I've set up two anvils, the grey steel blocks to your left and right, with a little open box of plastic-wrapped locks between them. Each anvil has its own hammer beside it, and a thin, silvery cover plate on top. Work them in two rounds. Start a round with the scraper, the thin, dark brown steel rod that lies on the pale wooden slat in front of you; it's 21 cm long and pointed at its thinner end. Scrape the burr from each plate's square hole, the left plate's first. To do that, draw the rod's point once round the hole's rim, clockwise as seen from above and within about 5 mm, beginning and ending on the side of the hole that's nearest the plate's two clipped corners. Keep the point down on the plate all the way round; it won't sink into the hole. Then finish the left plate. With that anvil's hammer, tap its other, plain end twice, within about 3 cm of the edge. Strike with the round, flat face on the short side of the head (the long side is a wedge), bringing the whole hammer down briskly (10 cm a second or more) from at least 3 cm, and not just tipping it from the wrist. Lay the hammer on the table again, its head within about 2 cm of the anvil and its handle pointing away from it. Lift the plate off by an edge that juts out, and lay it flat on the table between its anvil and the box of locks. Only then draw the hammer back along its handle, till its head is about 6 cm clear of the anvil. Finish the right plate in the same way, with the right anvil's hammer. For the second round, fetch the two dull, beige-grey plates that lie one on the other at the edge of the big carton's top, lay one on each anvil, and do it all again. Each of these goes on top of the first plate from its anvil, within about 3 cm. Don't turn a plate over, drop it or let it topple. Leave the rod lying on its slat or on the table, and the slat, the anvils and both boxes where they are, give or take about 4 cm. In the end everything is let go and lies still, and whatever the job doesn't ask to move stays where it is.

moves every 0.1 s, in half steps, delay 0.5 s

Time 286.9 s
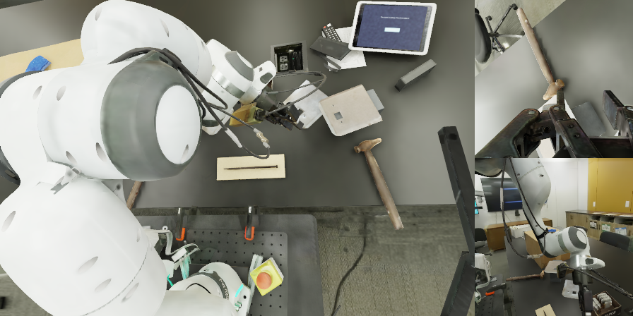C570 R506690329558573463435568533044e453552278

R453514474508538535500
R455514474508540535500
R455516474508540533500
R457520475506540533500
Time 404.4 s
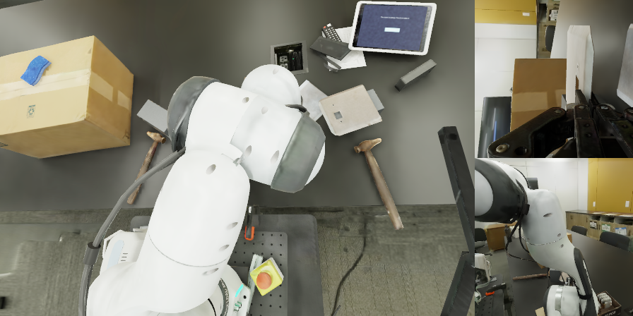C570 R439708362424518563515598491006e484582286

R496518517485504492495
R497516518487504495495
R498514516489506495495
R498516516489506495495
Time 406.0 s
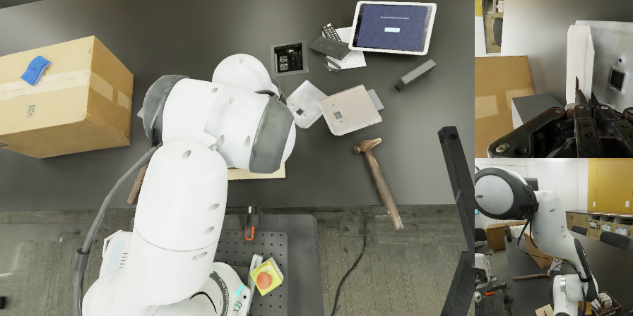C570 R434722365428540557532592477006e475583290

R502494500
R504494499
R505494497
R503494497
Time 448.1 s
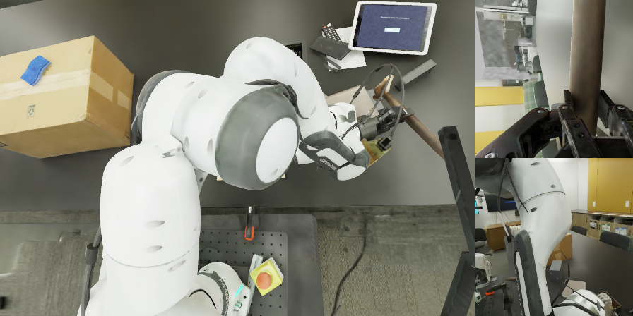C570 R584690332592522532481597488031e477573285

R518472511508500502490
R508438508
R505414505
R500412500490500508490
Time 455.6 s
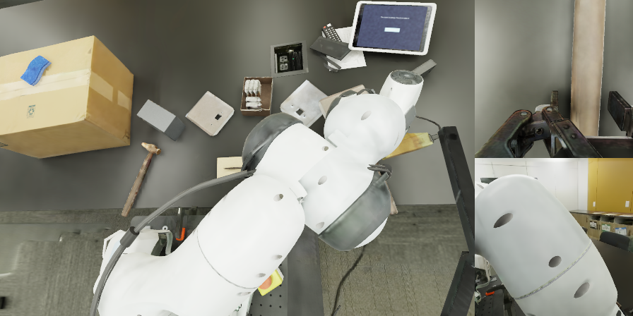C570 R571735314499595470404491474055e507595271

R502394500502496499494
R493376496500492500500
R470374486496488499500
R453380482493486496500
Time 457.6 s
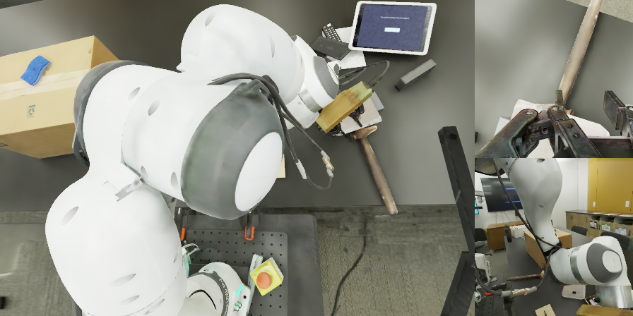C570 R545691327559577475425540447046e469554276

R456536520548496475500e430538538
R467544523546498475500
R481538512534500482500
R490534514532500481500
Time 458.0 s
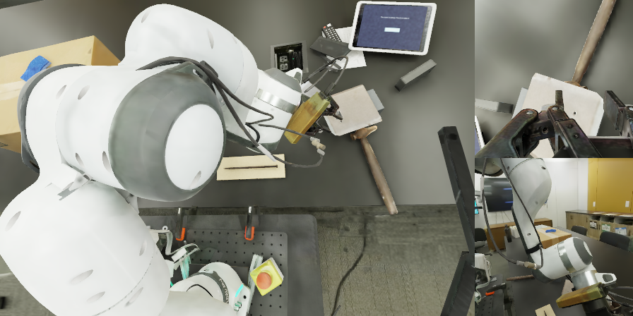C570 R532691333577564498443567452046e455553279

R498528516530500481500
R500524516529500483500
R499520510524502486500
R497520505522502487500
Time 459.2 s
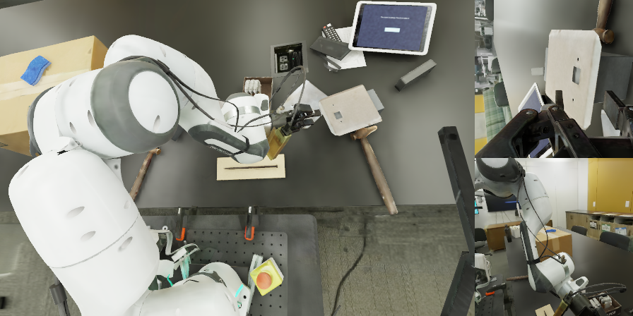C570 R525701343589540523463591483046e440568289

R503500486
R503500486
R502500484
R502500484
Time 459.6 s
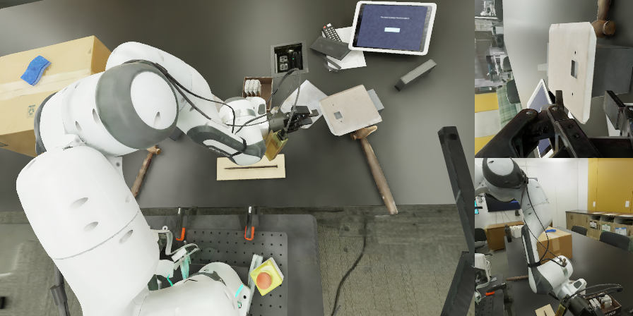C570 R524703345590536526466593488046e438572291

R502500484
R499500487
R498498491
R499498496
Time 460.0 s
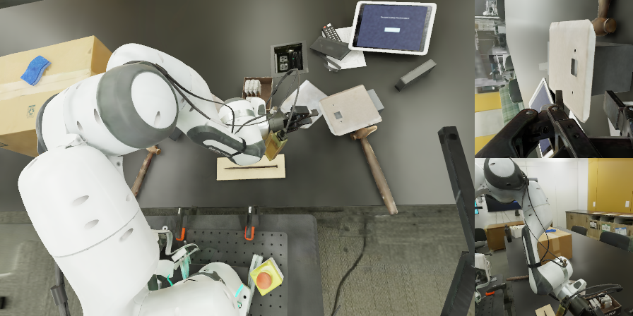C570 R524703345590535526467594490046e437572291

hold
hold
hold
hold
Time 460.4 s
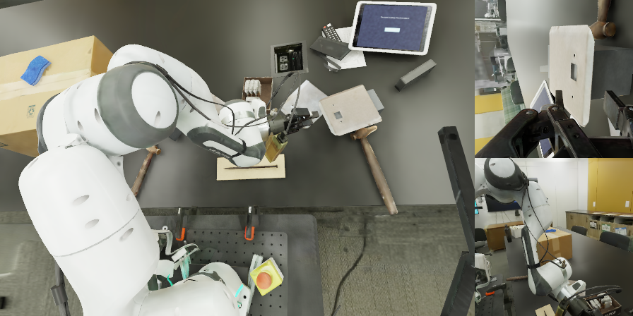C570 R524704343590534525467594490046e437573291

hold
hold
hold
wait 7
R510512502503498488492
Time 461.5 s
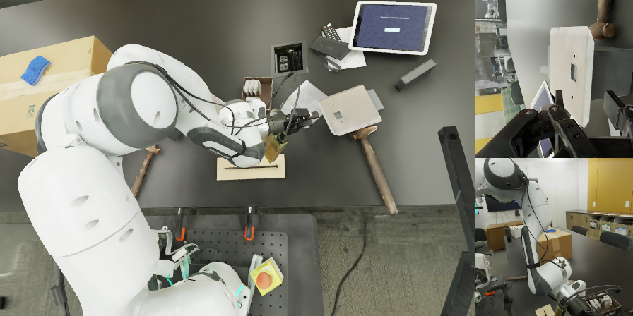C570 R524703343590534525467594490046e437572291

R519524507506498477492
R527538509510498468494
R530554514512498462500
R536560520512498462500
R541560525511498464500
R541548527509498471500
R541536527509500480500
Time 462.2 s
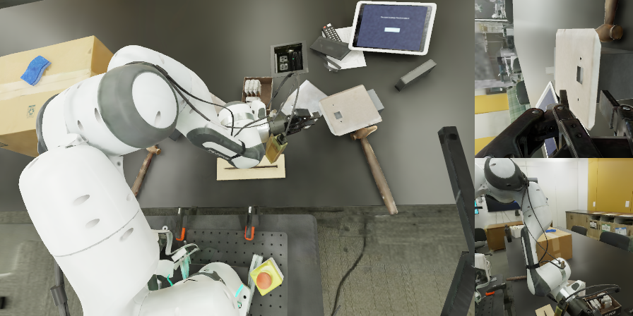C570 R526702342593527526474596492038e437576292

R537524524508500485500
R536516520507502489500
R531514516504502491500
R526514511504502493500
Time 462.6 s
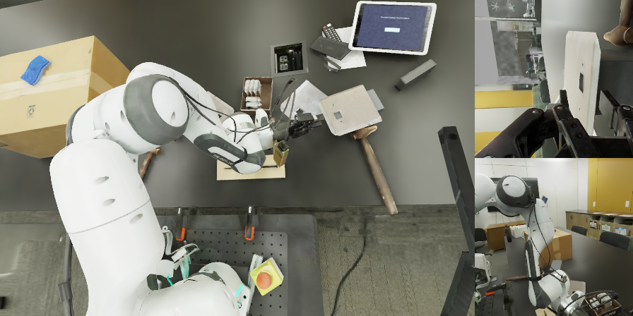C570 R531708344595511528490599496038e436589296

R522514510503502495500
R518514509503502495500
R513514507503502495500
R509514506
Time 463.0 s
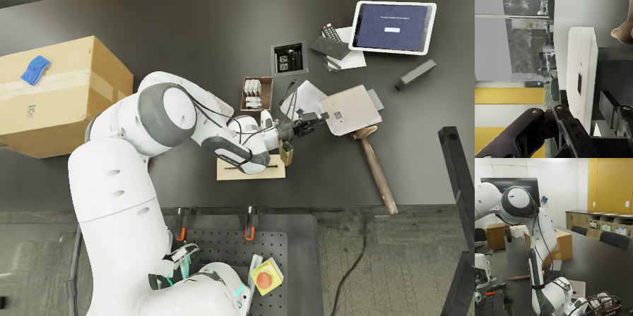C570 R536709346596505529495600498038e436596297

R507514504501502496462
R507514504501502496462
R508512502501502496465
R505512503501500496474
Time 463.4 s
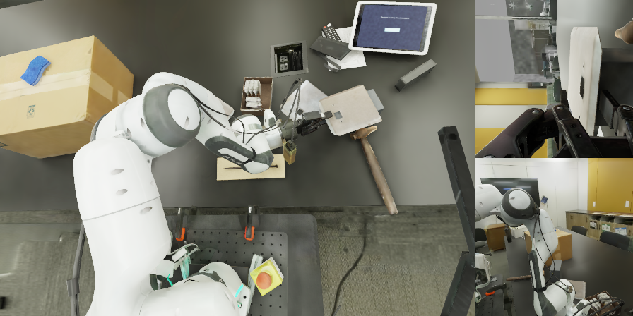C570 R538710347596504529496600498038e437598298

R503508503501500496483
R499504504500500498493
R497500503500500498495
R495500503500498500495
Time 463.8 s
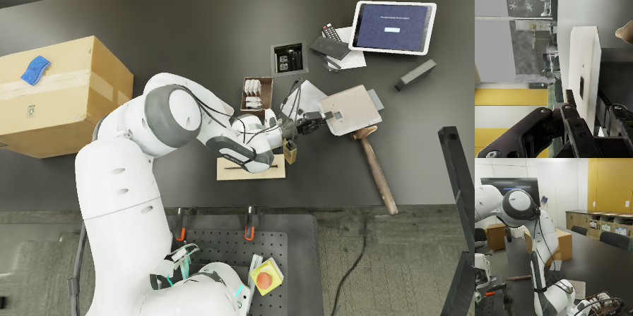C570 R538710347596503528497600499017e437599298

R495500503498498500495
R495500503
R498500501
R498500501
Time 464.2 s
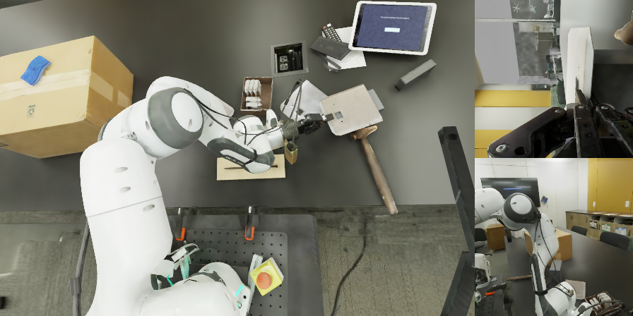C570 R539711347596501527499600500006e437602298

hold
R498472501
R495446503500498502495
R472440511497490503495
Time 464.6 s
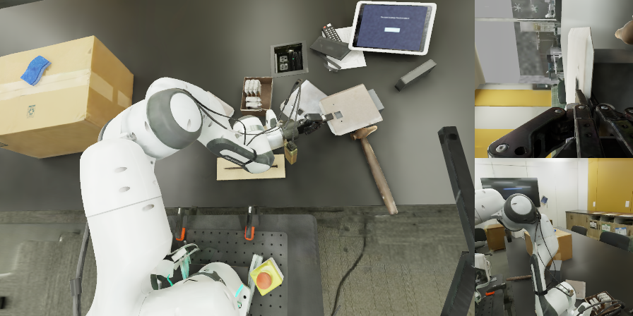C570 R539711347596501528499600500006e436602298

R448442518496482507495
R426454522496476509495
R416464522497474512495
R415472519497472512495
R415476517497472512495
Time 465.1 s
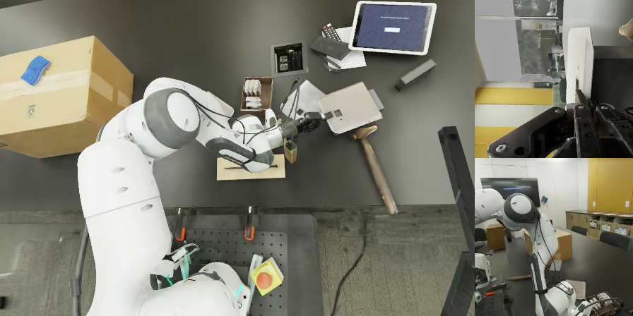C570 R537707350595500531500600499006e434600297

R419476518497472512495
R420476521499472512495
R420478521499472512495
R420478523499472512495
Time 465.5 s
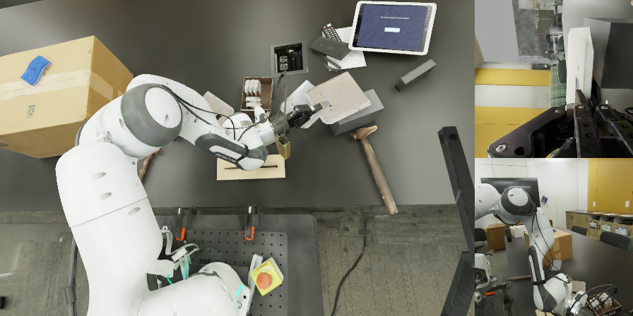C570 R526704356591503542499600497006e429595296

R437502519491474520495
R453524515485478527495
R486544505482488530495
R513548497482496530495
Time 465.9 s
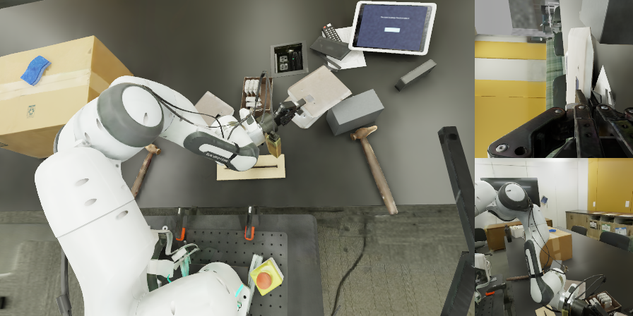C570 R513703361583506556497600495006e423591293

R522538493485500525495
R527534499488502524495
R522530502491502520495
R517528504491502520495
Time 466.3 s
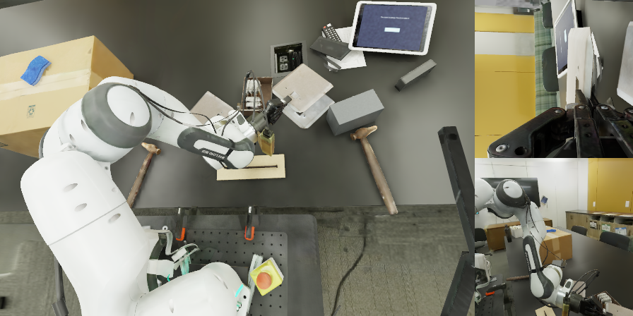C570 R504709365573518565488598486006e422588293

R511518505494502515495
R507518504497502514495
R505518503497500514495
R506520501495500513495
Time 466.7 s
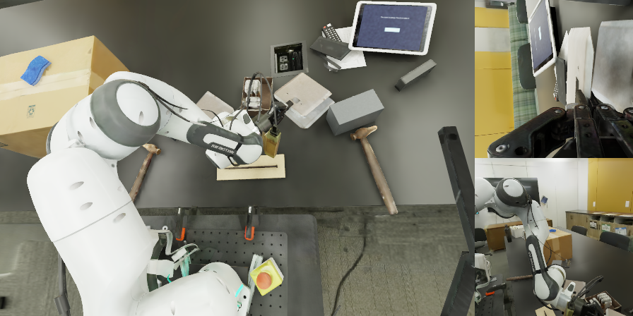C570 R507715364571529563480596478006e425588294

R508520502497500514495
R510520502497502512495
R510522502497502514495
R507520504497500512495
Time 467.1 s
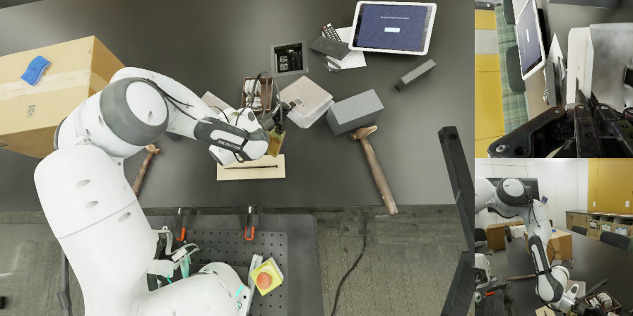C570 R508717365571534562477594476006e428588294

R505516503498500510495
R505510503500500508495
R503508503500500506495
R501506502500500506495
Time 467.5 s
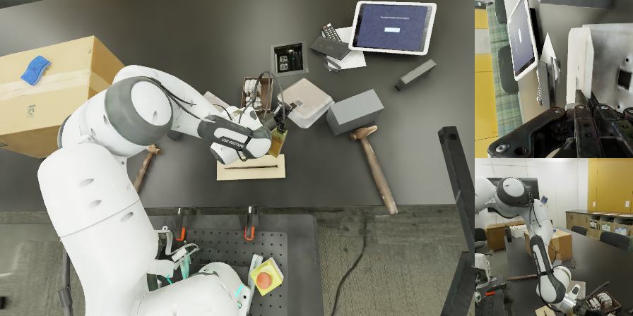C570 R509720365569538561473593473006e430588295

R501506502500500506495
R504504501500502506495
hold
hold
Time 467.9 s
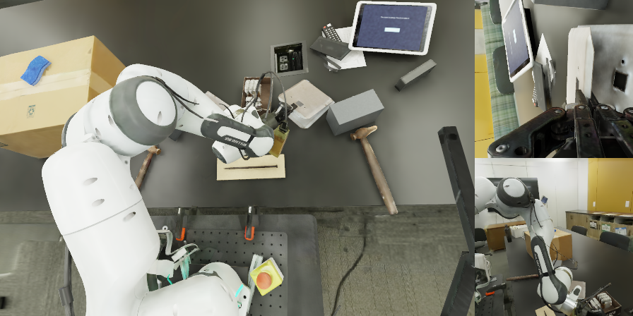C570 R509720365569539561473592472006e431588295

R498496501
R494496500
R494496499
R496494499
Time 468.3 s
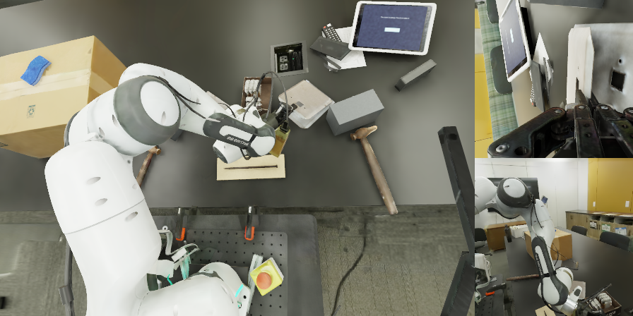C570 R510722365568540561471591472006e432588295

R499494498
R500494498
R501496496
R501496494
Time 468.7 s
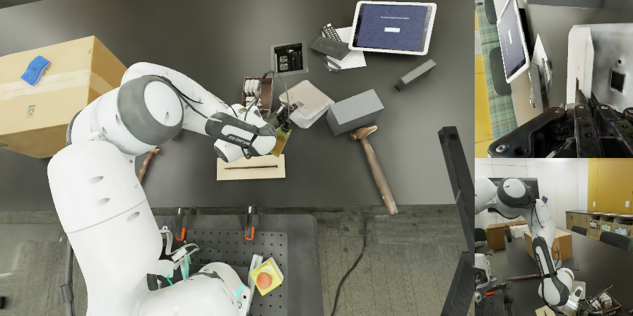C570 R510722365568541561470591473006e433588295

R501498494
R501498494
R501498496
hold
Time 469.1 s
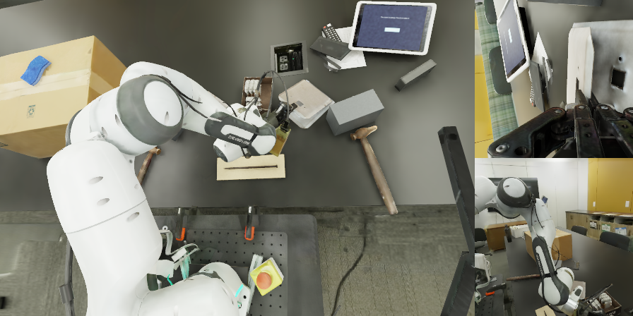C570 R510721366568541561469591473006e433588295

hold
hold
hold
R500498500500500500529
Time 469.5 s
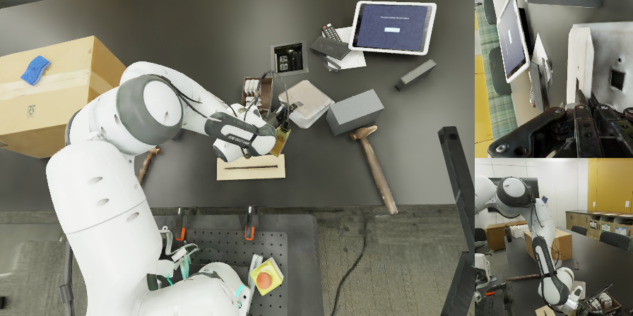C570 R510721365568541561469591473006e433588295

R500498500500500500529
R500500500500500500527
R500500500500498500518
R500502500500498500509
hold
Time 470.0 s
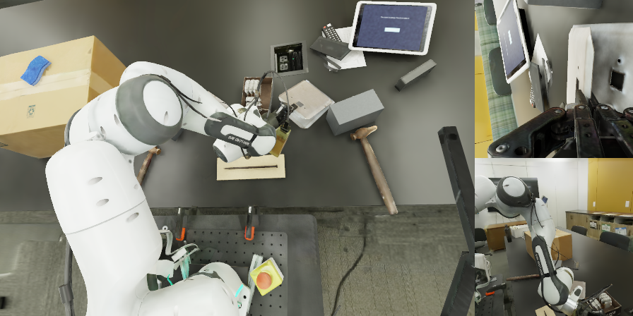C570 R510721365568541561469591473007e433587295

hold
hold
hold
hold
